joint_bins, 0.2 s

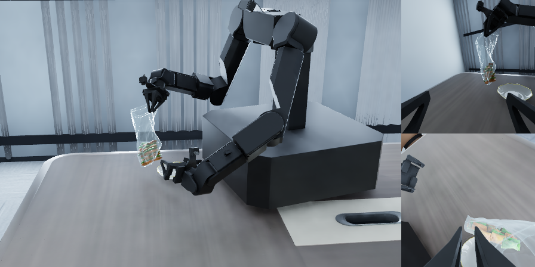R joints -16 19 6 -96 -50 24 74, 448 -147 325, 40 63 -67, 63 -72 -29, 15. L joints 30 -26 -39 39 -18 -46 77, 448 171 221, 27 -95 18, -94 -30 -17, 99. Camera 896 1689 906, -32 -88 -34, -94 34 0

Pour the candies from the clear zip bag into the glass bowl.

124 121 125 133 110 120 131 0 128 128 128 128 128 128 128 253
